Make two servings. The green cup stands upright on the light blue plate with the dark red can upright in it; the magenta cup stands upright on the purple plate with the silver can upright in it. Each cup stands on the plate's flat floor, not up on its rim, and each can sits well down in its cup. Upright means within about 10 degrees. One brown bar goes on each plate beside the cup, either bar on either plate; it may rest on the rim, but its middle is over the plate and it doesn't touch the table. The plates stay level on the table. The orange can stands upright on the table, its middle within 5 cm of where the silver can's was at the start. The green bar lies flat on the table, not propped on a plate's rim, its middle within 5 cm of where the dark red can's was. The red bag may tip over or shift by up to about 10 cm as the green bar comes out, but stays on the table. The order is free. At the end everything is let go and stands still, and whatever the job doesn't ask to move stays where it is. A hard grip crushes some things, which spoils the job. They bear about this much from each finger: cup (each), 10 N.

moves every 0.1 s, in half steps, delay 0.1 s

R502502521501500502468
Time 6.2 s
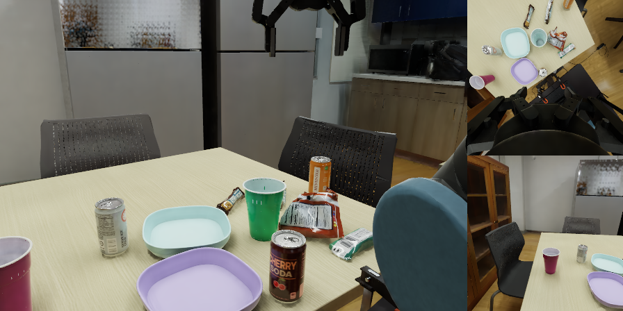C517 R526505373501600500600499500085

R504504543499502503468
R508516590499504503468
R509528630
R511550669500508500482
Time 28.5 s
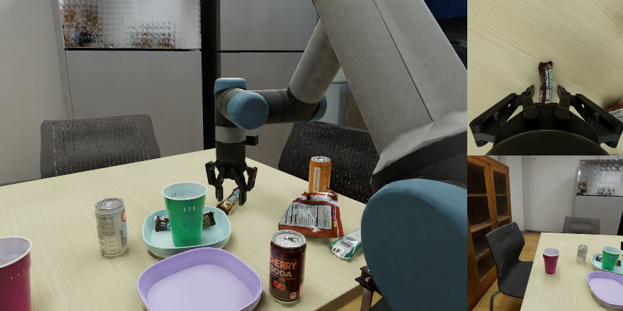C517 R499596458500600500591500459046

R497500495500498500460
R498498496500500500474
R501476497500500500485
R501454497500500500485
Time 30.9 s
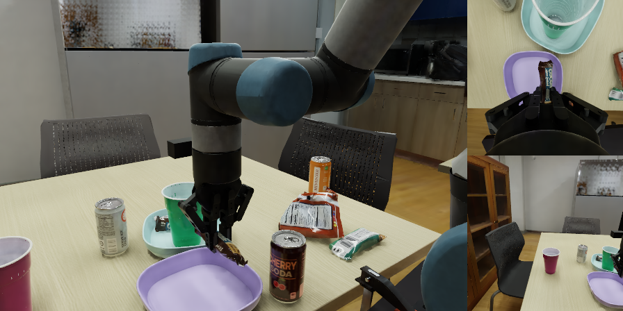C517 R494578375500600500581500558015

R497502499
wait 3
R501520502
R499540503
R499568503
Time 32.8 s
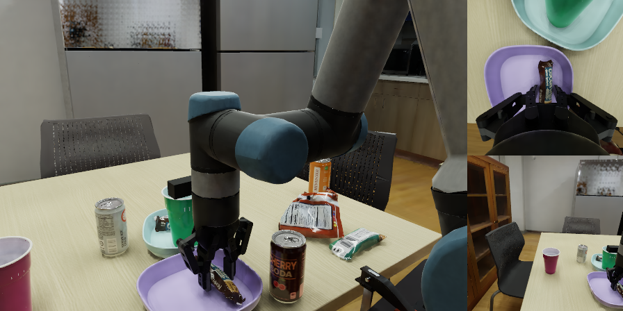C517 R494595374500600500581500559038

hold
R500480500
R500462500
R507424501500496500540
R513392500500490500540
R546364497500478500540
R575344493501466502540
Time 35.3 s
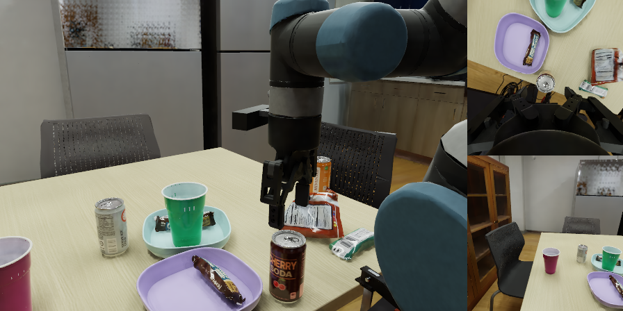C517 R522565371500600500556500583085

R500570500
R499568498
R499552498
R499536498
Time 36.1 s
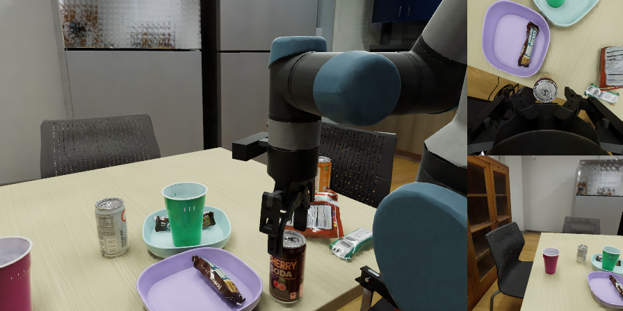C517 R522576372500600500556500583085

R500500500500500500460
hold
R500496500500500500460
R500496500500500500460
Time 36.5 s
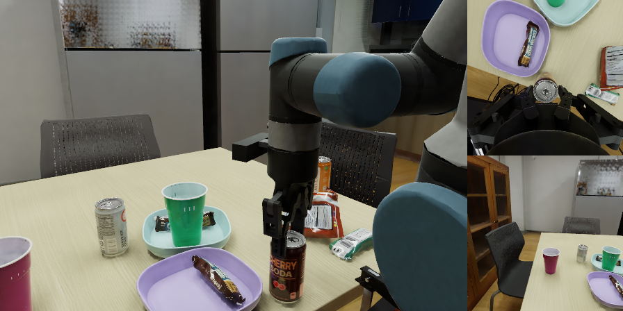C517 R522576371500600500556500583056

R502470499500500500460
R500452500500498500460
R492410506500496500460
R485376514500492500490
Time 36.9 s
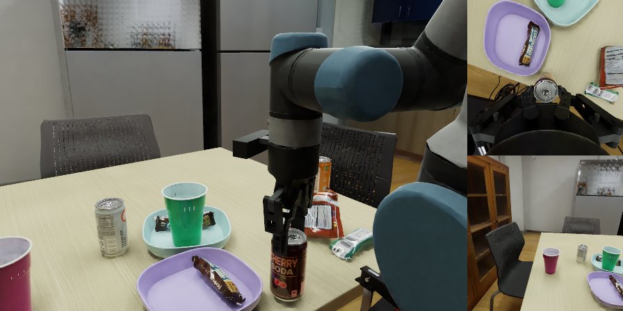C517 R522575371500600500556500583054

R462346535502488499490
R441324552502484499490
R413326575502480499490
R390332593501478502490
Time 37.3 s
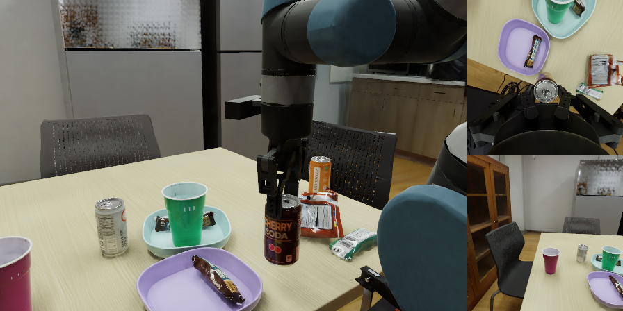C517 R519558375500600499552500585054

R368356611501476502490
R352376624501476502490
R340408635500476500490
R332432641500476500490
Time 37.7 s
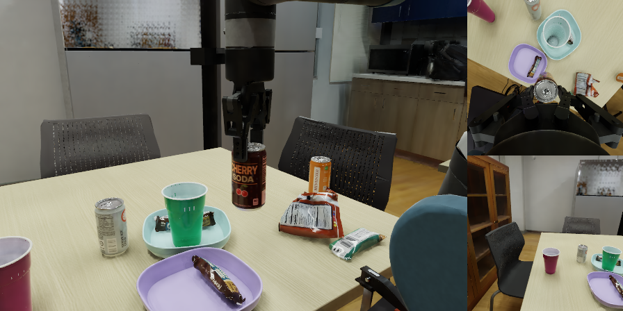C517 R505541387500600500544500590054

R338470636500478500490
R347500627500482500490
R381526598500486500490
R413544571500490500490
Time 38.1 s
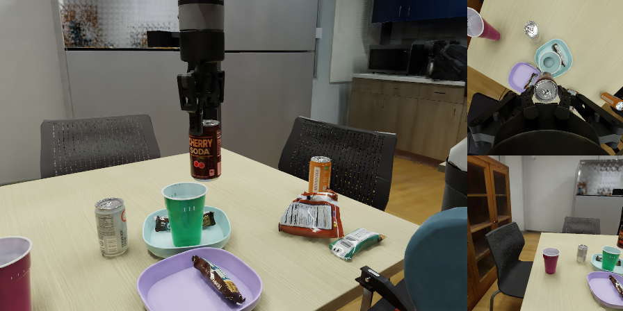C517 R486536403500600499536500593054

R446538543501492502490
R468526525
R482512513
R490504507
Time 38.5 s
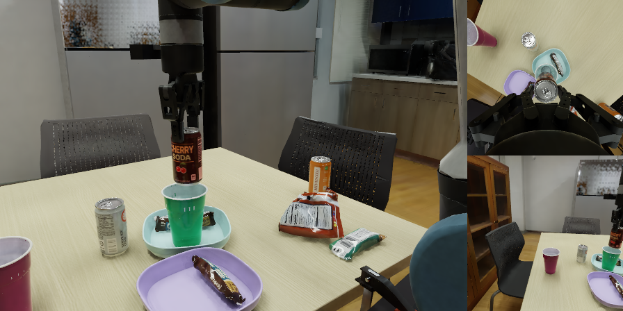C517 R478541410500600499533501594054

R493498504
R495496503
R496496502
R496496502
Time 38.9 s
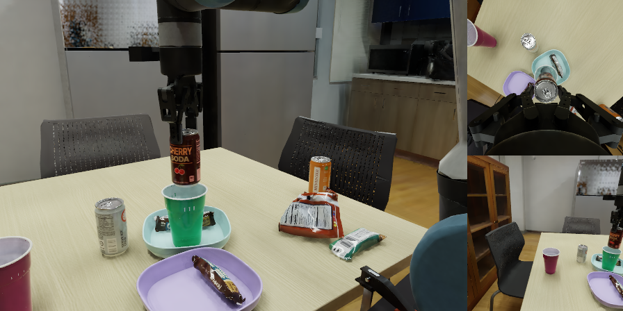C517 R477542410500600500532500595054

hold
hold
hold
hold
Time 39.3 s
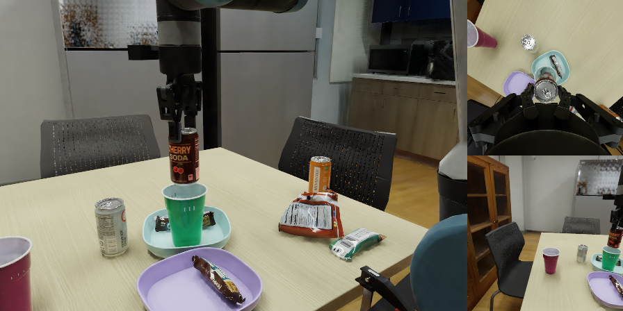C517 R477541411499600500532500595054

hold
R500518500
R498534501
R498566501
R497594499
R497602499
R499602498
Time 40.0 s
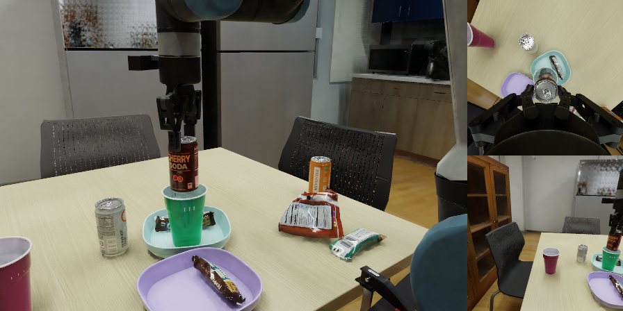C517 R476547411499600500532500595054

R501592497
R501584497
R503574496
R503568496
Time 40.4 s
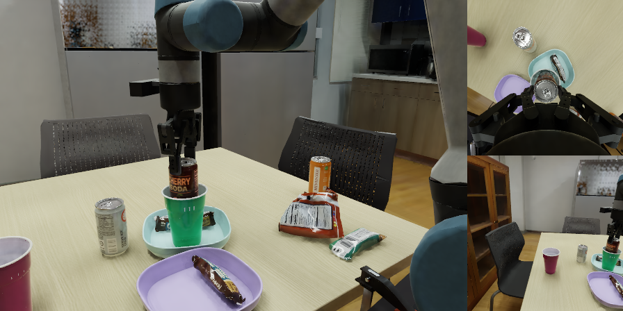C517 R476558411499600500532500595054

R503550496
R503536496
R503524496499502498518
R503516496499502498518
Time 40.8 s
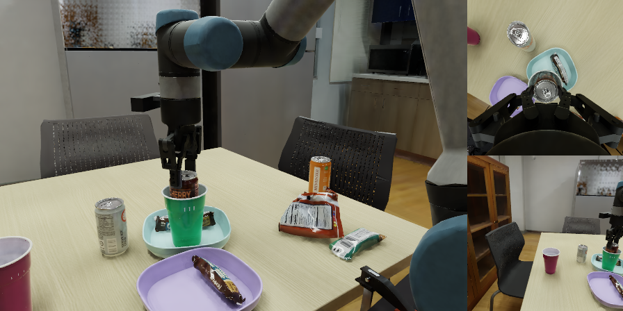C517 R476564411499600500532500595054

R503510496499502498518
R503508496499500498518
R503506496500500500514
R503504496
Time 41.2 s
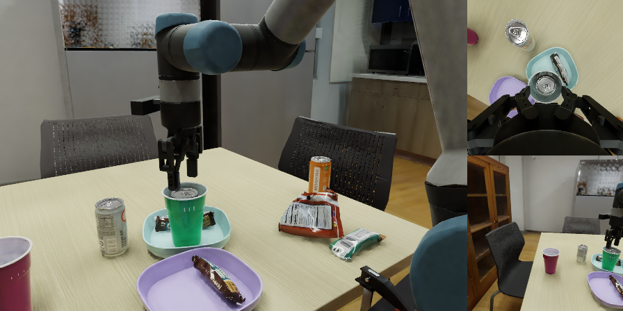C517 R476565411500600500533500594072

hold
hold
hold
hold
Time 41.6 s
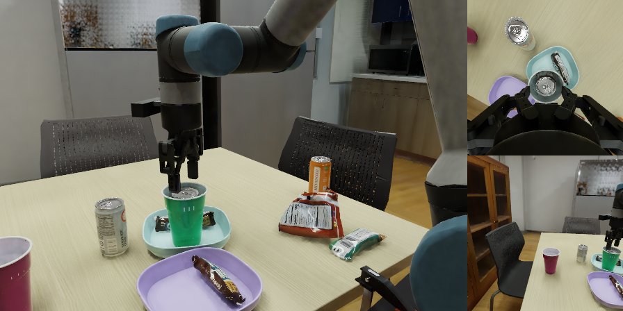C517 R476566411500600500533500595072

R498496501
R499496503
R499496503
R499496503
R499496503
R498476501
R498456501501498502500
R477434476505486515513
R453418452508476529513
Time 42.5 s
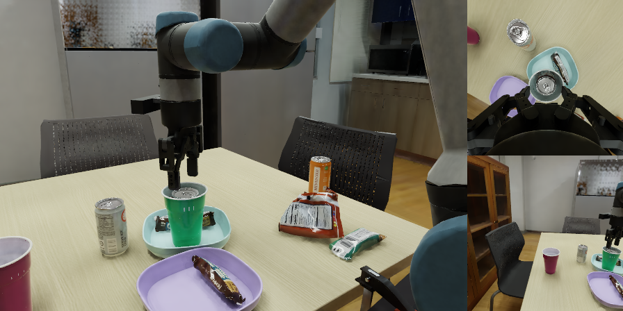C517 R476564410499600500532500595072

R415426411511458553513
R386438376514444572513
R364462351509432589500
R354480339506424600500
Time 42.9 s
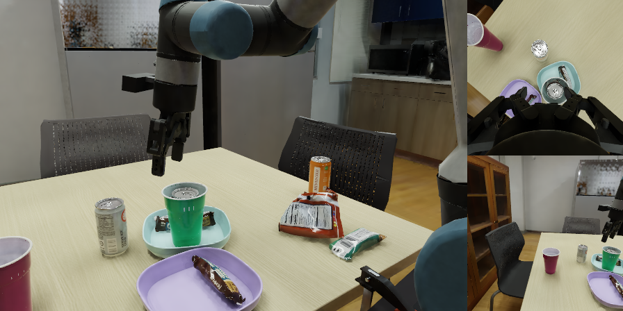C517 R469556404485599502521501598085

R349500330497420605500
R349516325491418607500
R360538333484424598500
R371558343480430589500
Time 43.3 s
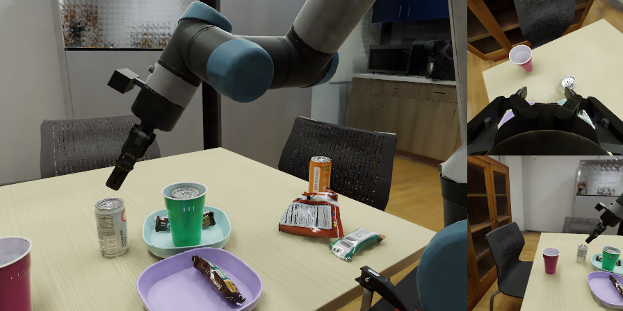C517 R449554383442581490485502599085

R404568376481446568500
R433574408483460551500
R461558441488474533500
R479542463491486518500
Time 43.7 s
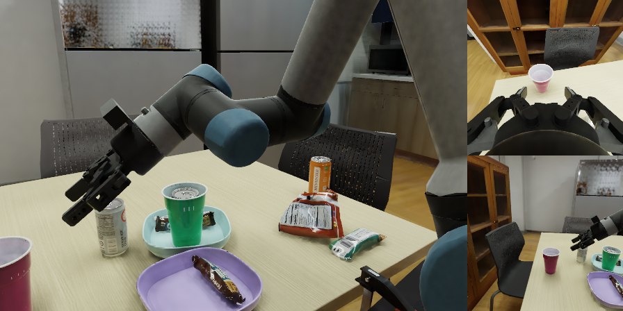C517 R436561368425558468461500592085

R490526480496492509500
R495516489
R496510493
R497508495
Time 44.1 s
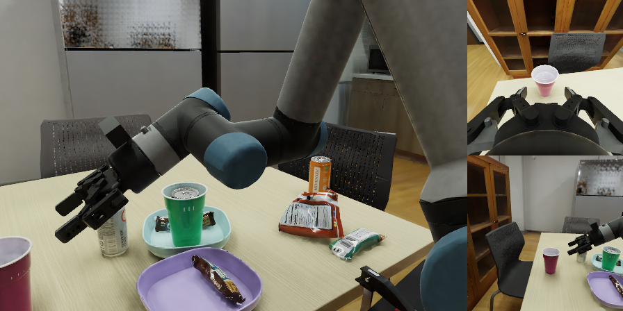C517 R434565365424553463457500590085

R500506496
R501504497
R499500498
R500500500
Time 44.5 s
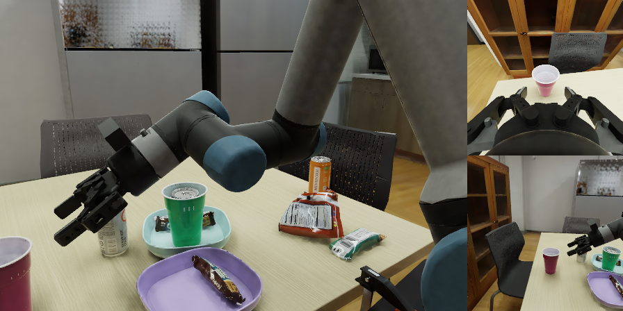C517 R434565365424553463456500590085

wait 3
R489516496
R477532489
R453566479
R432594467
R420604462
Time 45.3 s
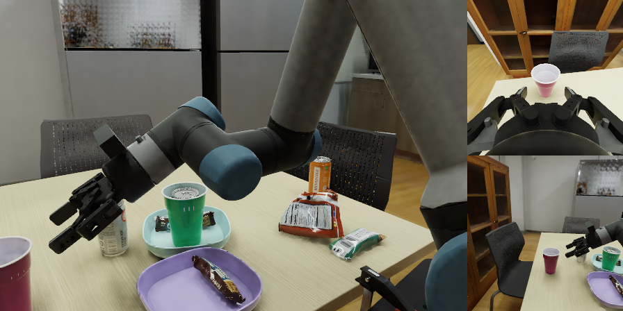C517 R431569363424553463456500590085

R413604457
R419586460
R427570463
R448548472
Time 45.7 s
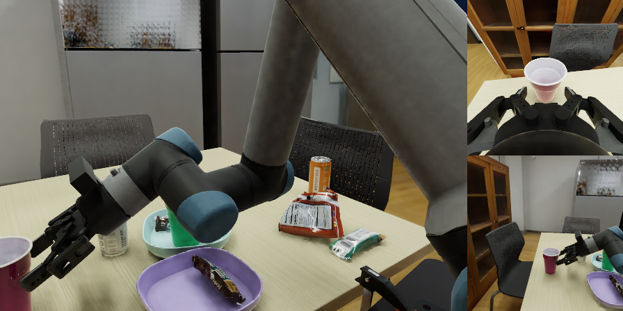C517 R423580359424553463456500590085

R466530481
R480518488
R488510495
R494504496500500500492
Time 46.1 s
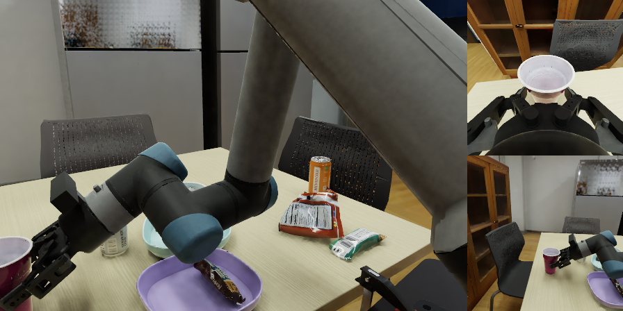C517 R416585356424553463456500590085

R497502499500500500492
R497482499500500500492
R500462500
R500434500
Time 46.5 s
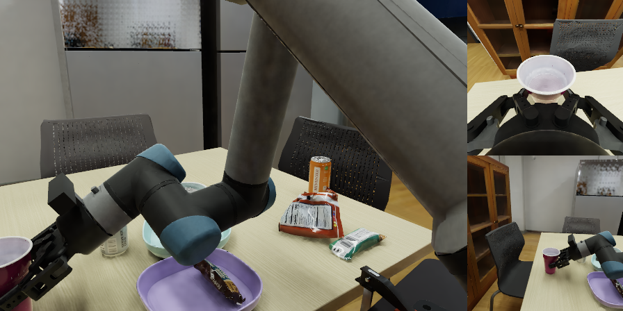C517 R416585356424553463456500590077

R500410500
R526392503500496500500
R555382506500494500500
R609388512500488500500
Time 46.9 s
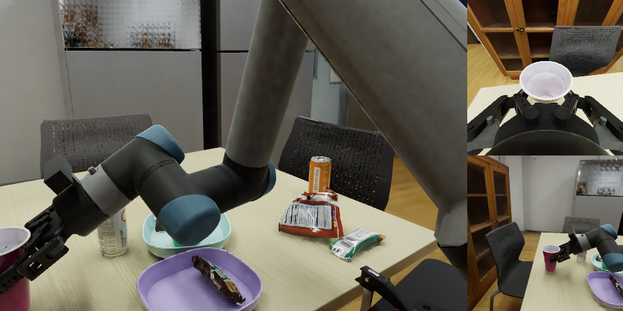C517 R416578356424553463456500590077

R657398519500482500500
R699420525500478500500
R725438528498474501500
R738462528499472503500
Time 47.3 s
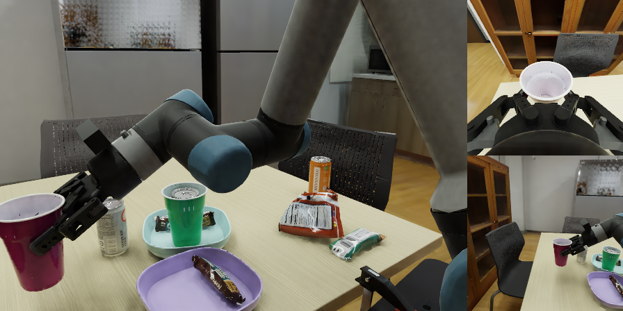C517 R432564359427554458450500587077

R746480526499472503500
R733506521499474503500
R720526519499476503500
R672542512499482503500
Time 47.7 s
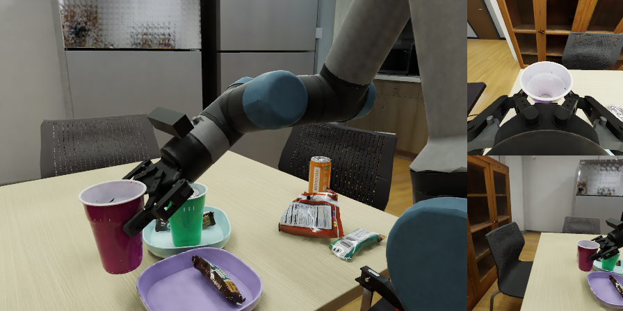C517 R457562363432554451441500581077

R626554506499486503500
R580542502498490501500
R545530500498494501500
R524518499
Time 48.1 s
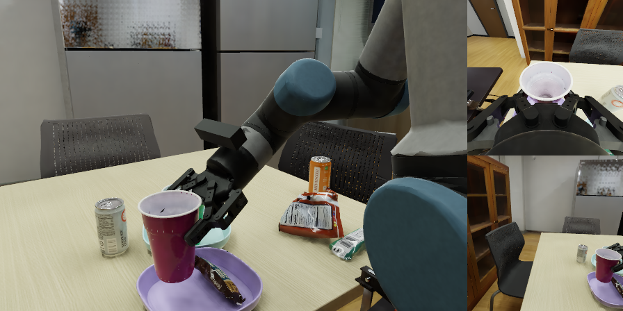C517 R477567365436554445435500576077

R513510498
R507504496
R504502498
R503502496
